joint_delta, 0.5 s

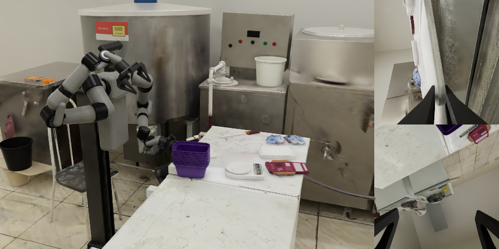R joints 50 86 134 -129 31 -36 -93, 328 -243 443, 76 2 -65, 30 88 37, 89. L joints 17 52 -59 -132 -73 61 9, 380 100 10, 96 1 -27, -27 0 -96, 11. Torso joints 706. Base. Camera 1030 -1626 830, -32 88 -34, 94 34 0

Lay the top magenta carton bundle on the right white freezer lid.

R500500500500500500500499 L453585492386500529416489
